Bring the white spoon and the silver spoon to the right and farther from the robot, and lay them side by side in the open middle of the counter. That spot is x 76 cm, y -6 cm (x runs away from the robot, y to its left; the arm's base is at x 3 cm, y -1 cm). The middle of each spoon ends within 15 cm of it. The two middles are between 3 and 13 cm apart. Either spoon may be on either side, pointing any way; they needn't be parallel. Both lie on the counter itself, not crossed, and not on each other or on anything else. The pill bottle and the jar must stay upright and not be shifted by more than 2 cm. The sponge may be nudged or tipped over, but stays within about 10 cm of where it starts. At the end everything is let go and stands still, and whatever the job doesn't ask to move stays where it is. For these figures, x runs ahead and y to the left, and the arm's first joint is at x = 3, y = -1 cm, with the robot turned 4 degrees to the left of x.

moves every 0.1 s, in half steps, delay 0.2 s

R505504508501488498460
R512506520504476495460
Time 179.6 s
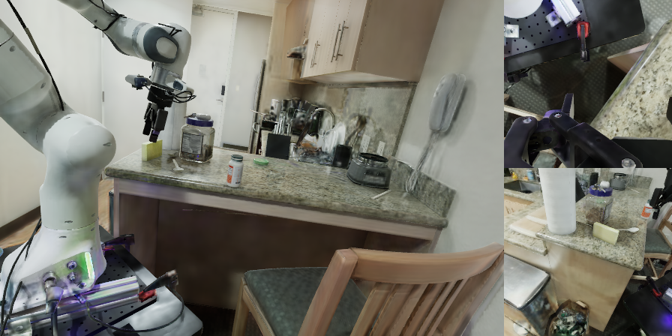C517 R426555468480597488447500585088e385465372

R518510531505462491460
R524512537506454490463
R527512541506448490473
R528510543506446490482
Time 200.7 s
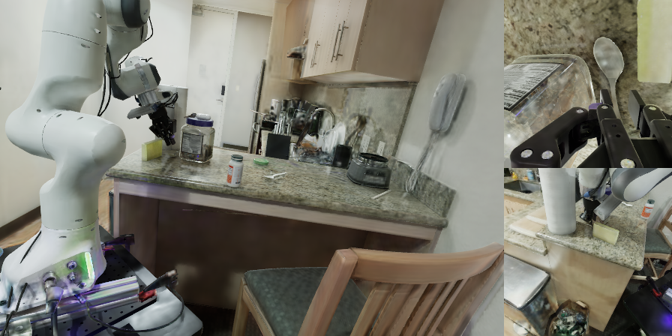C517 R425573542544590508416538538023e410465428

R503498520507500494500
R503494520508500497500
R501494520508500497500
R501494520508500497500
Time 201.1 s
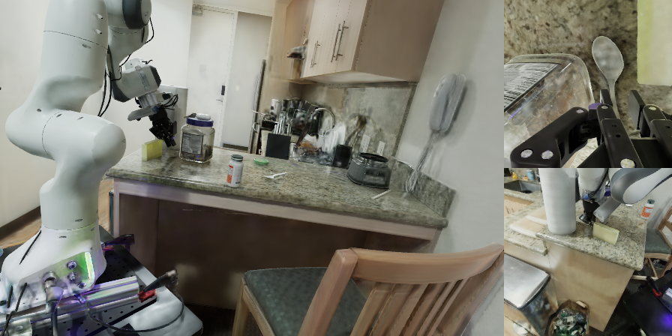C517 R426574542544589508416538538023e410465429

R501496515506500496500
R500498511
R497500507
R497502503
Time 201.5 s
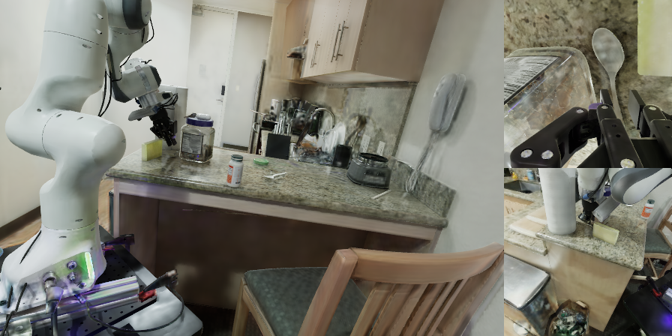C517 R426574544546588511416538539023e411465429

R497500501
hold
hold
hold
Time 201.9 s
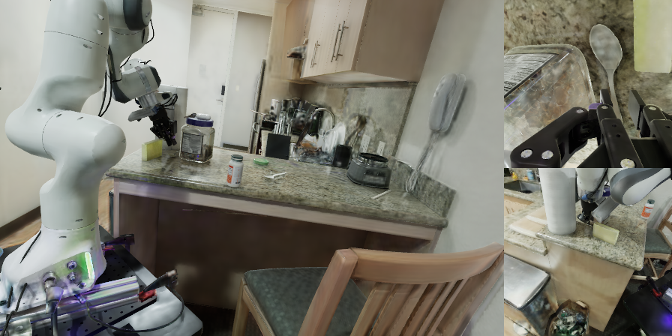C517 R426574545546588511416538539023e411466430

R512518502
R524534505
R528544506
R532550506
R526540504
R521528502
R515516501
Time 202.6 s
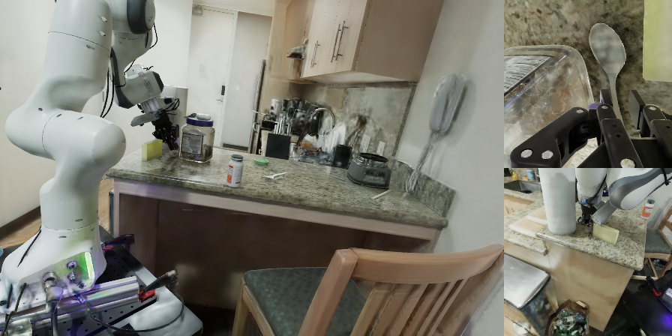C517 R429580546546588511416539539023e412467433

R513510501
R511508500502502501492
R513508501500502500492
R511508500499502502480
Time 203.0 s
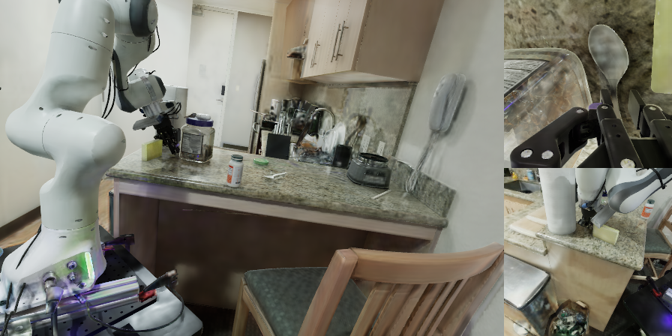C517 R430582546546588511416539539022e413468435

R511506500499500502485
R509504499499500502488
R509504499499500502494
R507502498500500500495
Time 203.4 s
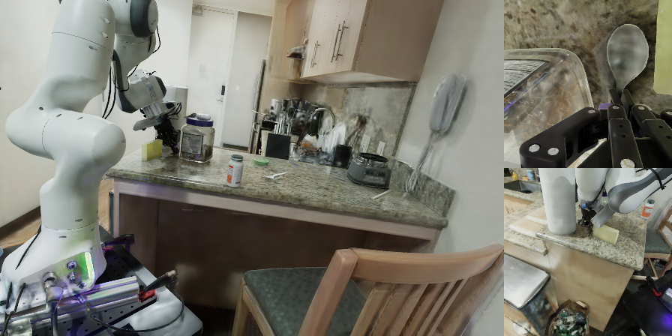C517 R430583546546588511417539539006e413468435

R507502498500500500495
R504502500
hold
hold
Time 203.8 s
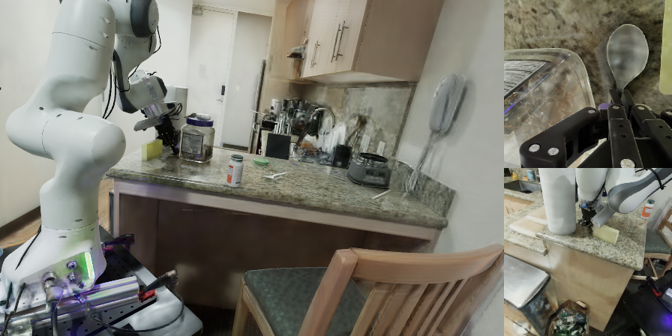C517 R431583546546588511417539540006e413468435

hold
R498490499500496500495
R496476499500494500495
R494456498500490500495
R491434496500486500495
R490418494500484500495
R485410490499482502495
